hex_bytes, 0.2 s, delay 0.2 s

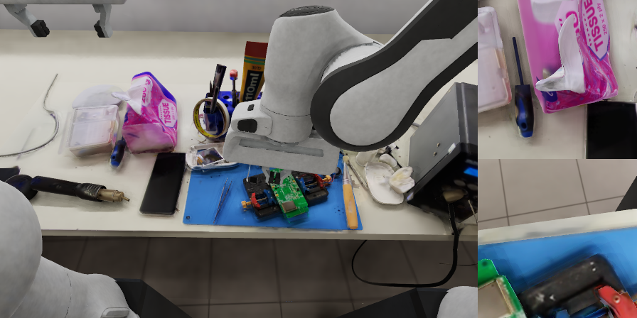R 68 419 271, -6 96 -27, -99 -1 16, 4. L -235 176 362, 1 100 -2, 100 -1 -3, 78. Camera 485, 0 80 60, 100 0 0

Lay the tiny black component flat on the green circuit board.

7EF7D183F800800800F91800800800800800800000
